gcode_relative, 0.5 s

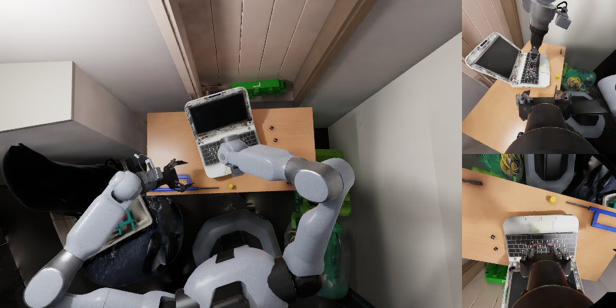R 481 -131 69, 21 1 -98, 2 100 1, 35. L 425 52 126, -1 -65 -76, -100 -4 4, 86. Camera 284 -81 1363, 13 -4 -99, -31 -95 0

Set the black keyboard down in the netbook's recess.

T1 G91 G1 X1.4 Y1.0 Z-4.8 A-0.1 B-0.4 C0.6 S0.0
T2 G91 G1 X0.0 Y0.0 Z0.0 A0.0 B0.0 C0.0 S86.2
